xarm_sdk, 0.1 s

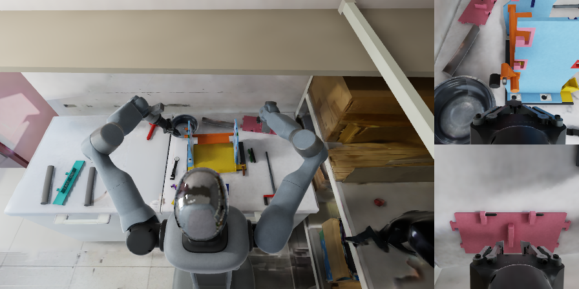R 745 -316 62, 50 -6 -86, 15 99 2, 31. L 600 184 136, 3 -56 -83, -100 -4 -1, 0. Camera -174 -43 1177, 56 1 -83, 1 -100 -1
right.set_servo_cartesian([744.9, -315.6, 62.0, 178.9, 30.2, 170.7])
right.set_gripper_position(255)
left.set_servo_cartesian([599.5, 184.4, 135.6, -179.6, -33.9, -87.7])
left.set_gripper_position(0)

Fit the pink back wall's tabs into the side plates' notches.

right.set_servo_cartesian([755.5, -316.5, 36.1, 180.0, 29.6, 171.2])
right.set_gripper_position(265)
left.set_servo_cartesian([599.5, 184.5, 135.7, -179.6, -34.0, -87.7])
